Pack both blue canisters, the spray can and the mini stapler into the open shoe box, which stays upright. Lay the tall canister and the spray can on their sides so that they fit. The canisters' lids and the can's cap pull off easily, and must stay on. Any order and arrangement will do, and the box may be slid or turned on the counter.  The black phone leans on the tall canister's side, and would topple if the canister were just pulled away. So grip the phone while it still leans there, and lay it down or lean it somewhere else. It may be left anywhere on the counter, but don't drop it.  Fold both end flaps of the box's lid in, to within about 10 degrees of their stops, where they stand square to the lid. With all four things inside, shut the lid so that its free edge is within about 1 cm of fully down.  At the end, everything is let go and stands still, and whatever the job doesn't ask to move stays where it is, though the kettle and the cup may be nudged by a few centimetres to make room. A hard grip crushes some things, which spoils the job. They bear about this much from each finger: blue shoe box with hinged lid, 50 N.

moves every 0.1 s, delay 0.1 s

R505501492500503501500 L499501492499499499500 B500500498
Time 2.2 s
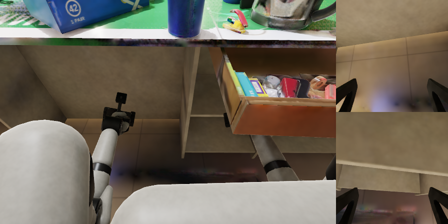C547 R586656384512567574597478505089e578603267 L445652384486563576597524498089e456602264

R511498485500505502500 L497502483497499499500
R518500475499508503500 L496504474495498498500
R522499472499509503500 L492507468493497498500
R523501470499510503500 L493507467493497497500
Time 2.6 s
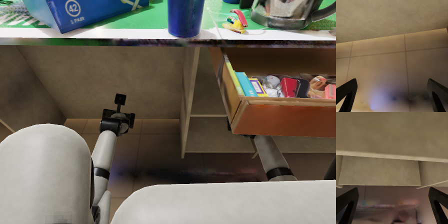C547 R590657376515569571598483496089e576606261 L445652376487567573598520499089e456604260

R516501479499507502500e490507484 L495506478496498498500
R515500479499506502500e488507485 L495505477496498499500e503506483
R516499476500508503500 L496504472495497498500e504506480
R520499472500509504500 L495505468494497497500
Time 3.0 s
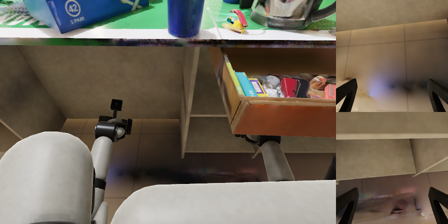C547 R598658367520570568598485486089e574608254 L443653368486571569598519501089e456605254

R513502479499506503500 L498506477495499498500
R512500480500506503500 L497505477495499498500
R516497476500508504500 L496504472495498497500
R522497471500510504500 L495505468494497497500
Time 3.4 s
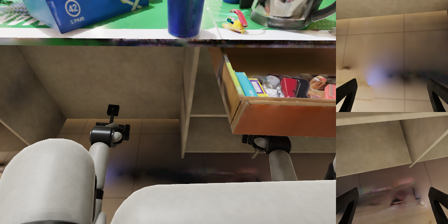C547 R604659357524573565597489477089e571610248 L442653359487576564599515503089e456607248

R513501479499506503500e486503492 L498507475495498498500
R512501480499506503500e486503494 L498505476496499498500
R517498477500508503500 L497503472495498497500
R523496473500509503500 L495505467493498497500
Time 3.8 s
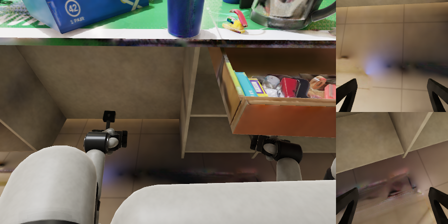C547 R612660347528575560594492466089e567611243 L441654350487580559599512506089e457608241

R513500481500506503500 L499505477495499498500
R512499483500505504500 L498504478496499498500
R517496479500506504500 L497503473495498497500
R524495473500508503500 L496504467494498497500
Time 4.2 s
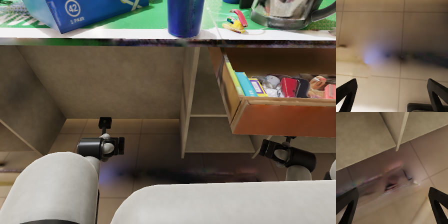C547 R619661338531577555590495456089e565611240 L440655340489584554599509508089e457608236

R513498483500505503500 L499505476495499498500
R512498484500505503500 L499503478495499498500
R518495480500506503500 L498500476495498498500
R525493474500507502500 L497500472495498498500
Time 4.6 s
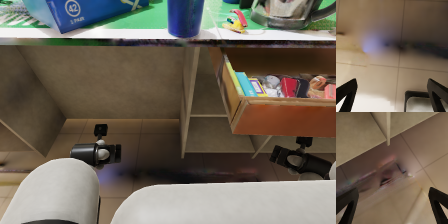C547 R627661328534579551585497448089e564611238 L439656331490587548599506510089e458608231

R514496484500504502500 L500502479496499498500
R514496486500504502500 L500500481496499498500
R519495482500506503500 L499496480496499497500e493496488
R527493475500507503500 L498496476496499498500e493495486
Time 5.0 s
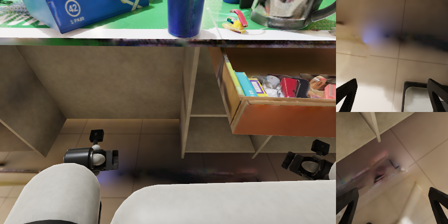C547 R635660319536581546581498441089e564611237 L439655323492590543599503512089e458608227

R515495487501504502500 L496498482496499500500
R515495488500504502500 L498497484496499500500
R521493483499505502500 L498493484497499499500
R529491477499506501500 L498491482497499499500
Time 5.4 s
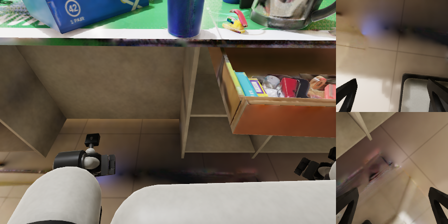C547 R643659311537583542575500434089e566611237 L437653316492592539599502514089e457607223

R519493488 L500495485497500499500
R519492489500503501500 L502493488498500498500
R523491485500504502500 L501490487497500498500
R531488479499505501500 L496487485496499501500
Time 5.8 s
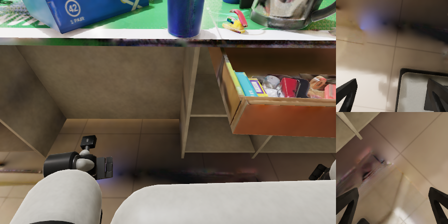C547 R652658302538585537570500429089e569610237 L438650312495593536599499515089e457606221

R519491490 L498492490
R519488491501502501500 L498489491
R523485487501503501500 L499484489498500499500
R529482482500504500500 L497483489
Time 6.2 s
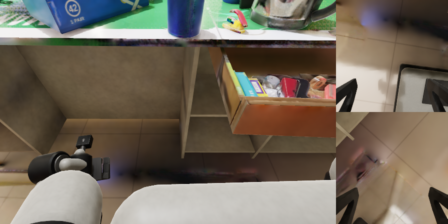C547 R660656295537586534566501425089e575608237 L437645308495594534599499516089e454604220

R530474485500503500500 L499475491497500500500
R536464485501503498500 L498468492499501500500
R525469493502502497500 L499474495497500501500
R521467496 L501471495497499502500
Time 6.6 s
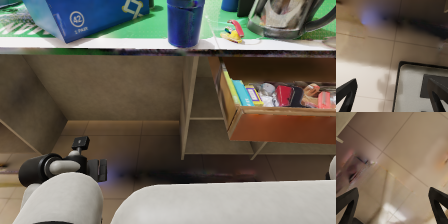C548 R671658283539587529560499420089e579607235 L435645305497594534599498515089e450604217

R523463494502500499500 L501465496499501500500
R520468497 L499472496497499502500
R521459500502499497500 L501470496496499502500
R519453501502499498500 L502465497499502499500
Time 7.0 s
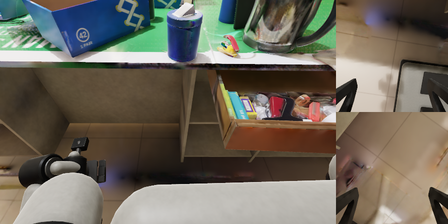C547 R677656290540587530560500420089e584601244 L435642313497594533599498516089e450599226

R516462501502499497500 L499471497497499502500
R516456504503498496500 L501471496498500502500
R507471505502498499500 L504478497497499500500
R512459506503497498500 L499471497497499502500
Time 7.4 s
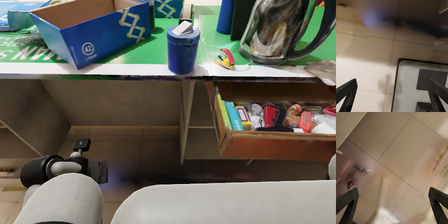C548 R681655283542585531560500420089e586601238 L434643307497595532599498516089e450601219

R514445507504495496500 L501465496499501500500
R512454508503496496500 L500472497497500501500
R513449509503496495500 L500471496496499502500
R510444511504495496500 L501465496500501500500
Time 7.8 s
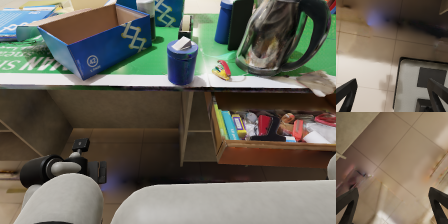C548 R683652282543583535563500422089e585600235 L432645305496595532599499515089e446602218

R507456509503495497500 L498471497497499501500
R510450511504495495500 L501472496498500501500
R505465510503496497500 L503479497497499501500
R505457512504495496500 L499472497497499501500
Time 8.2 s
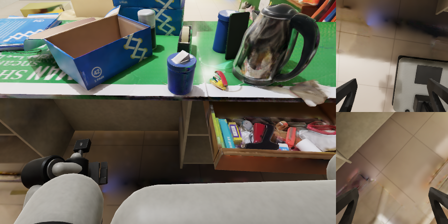C548 R687648281544580540566501425089e588600231 L433645302496595531599499515089e448602215

R506444516505493495500 L501465497499501499500
R505456513504494496500 L498471497497500501500
R506450517505494495500 L499471497497500502500
R501445521506492496500 L500465497499501500500
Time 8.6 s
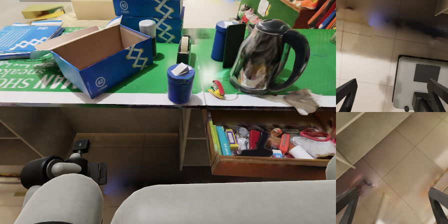C547 R690645291545576547571501430089e590600236 L435647307497595531599498516089e450603220

R501458516505494496500 L498471498498499501500
R502453520506493494500 L492469499500499502500
R498446524507491495500 L485461501504499502500
R494440531509488494500 L470454505511499503500
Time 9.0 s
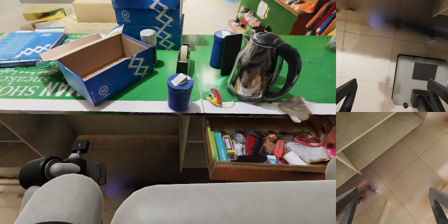C548 R688639297544571556577503436089e590600235 L432644307497595532599498517089e448601219

R495439533509488493500 L467456507515500504500
R490445535509487494500 L463459505515500505500
R488447536509487494500 L467462504514501503500
R486445538510486494500 L466460507515500502500e499487485
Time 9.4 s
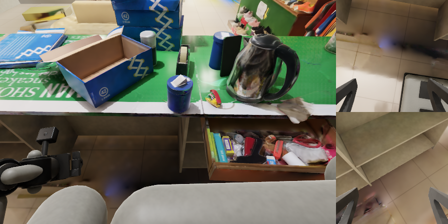C548 R686622307539560570586504449089e592601233 L417628311491585553598500518089e438594212

R486445538510486494500 L466460507515500502500e502491489
R485444538510485493500 L471456510516502502500
R483444537510484494500 L475456509515503502500
R481446535509483495500 L482454511514505501500
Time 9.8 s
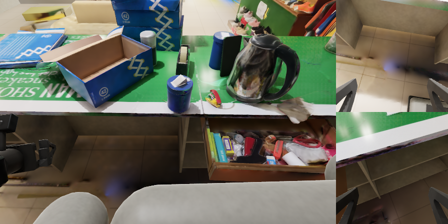C548 R679602322526547584595505468089e596598235 L402607315489568573599499516089e437590208

R480446534508483495500 L487451514514507501500e498501508
R477447532507482496500 L494448516514510501500e496503514
R476448531506481496500 L498442518514511501500
R475450528505481497500 L500440518514512501500
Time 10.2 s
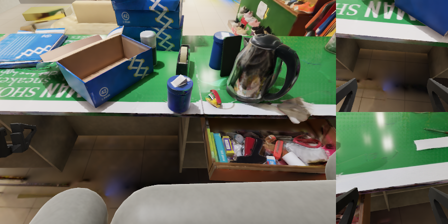C548 R671587333508539592599504489089e601594238 L398590319496555584600498506089e436589210

R474452527505481498500 L505441520513513501500
R473454526504480498500 L512442522511515500500e481492526
R472455526504479498500 L515443523509516500500e478489530
R471455525504479498500 L521447525505517501500
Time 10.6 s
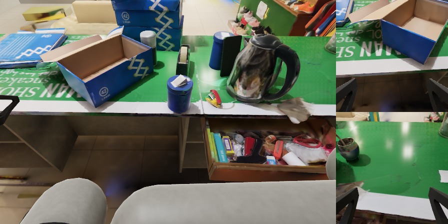C548 R661571342484534593599504515089e609586243 L400567327513539591599498487089e429586218

R472455524504480498500 L527453526501517501500
R478463519503484498500 L526464522500515501500
R484472513502489498500 L519475516499511501500
R491483506502494499500 L510490508499506500500
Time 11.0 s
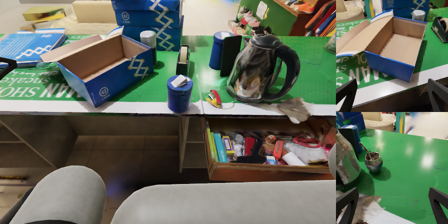C548 R652557351463530588593502538089e614578249 L408550336530536588594501467089e419578228

R495491503501497499500 L505498503
R497495501 L504500501
R497495501 L503500501
R496495501 L503500501
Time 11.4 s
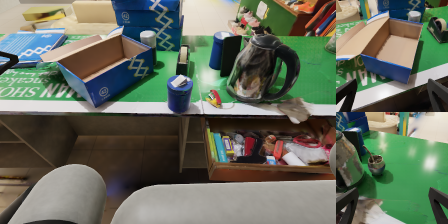C548 R651556351461530587592502540089e615576250 L409549337533537587594501465089e417576230

R496495501 L503500500
R497496501 L502500500
R498496500
R499497500
hold
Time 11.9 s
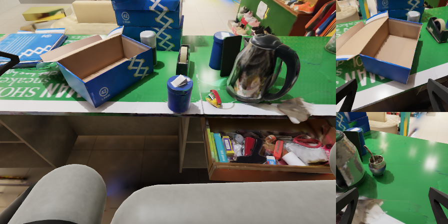C548 R651555352460530587591502541089e615576250 L409549337533537587593500464089e417576230

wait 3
L504502508499499500460
L507505516499499500460
L510506525499498502460
L512504530500498502475
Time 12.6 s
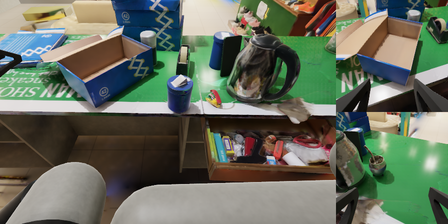C548 R651555352460530587591502541089e615576250 L411552341533538586594498465047e417576232

L514504531500498502491
L513503531501498502500
L513503532501498502500
L513503533
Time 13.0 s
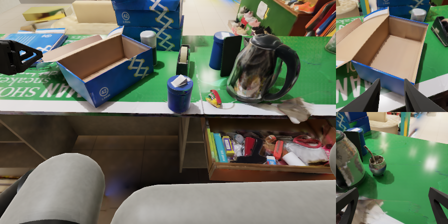C548 R651555352460530587591502541089e615576250 L417557354531540586594498467030e414573239

L507498519
L508498518500499502500
L510502526499498503500
L514505529498499503500
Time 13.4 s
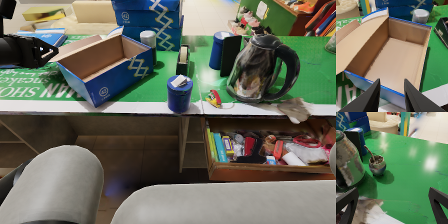C548 R651555352460530587591502541089e615576250 L422560363530542586595498467030e411569245

L514500528499500503500
L517500528498502504500
L515500523498502504500
L516497522498502505500e496465520
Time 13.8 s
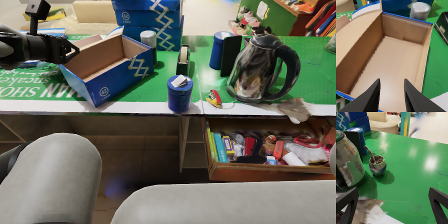C548 R651555351460530587591502541089e615576250 L431566375532548581593499464030e408556255

L520499523497503505500e499456524
L517495519498503505500
L516486519499504506500
L523489521497506506500
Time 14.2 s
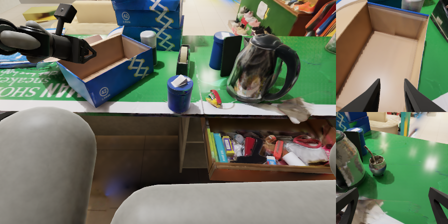C548 R651555352460530587591502541089e615576250 L438570382534556576591500459030e408546262

L526493515496507504500
L528492515496508503500
L529498514494509505500
L528497512495508504500
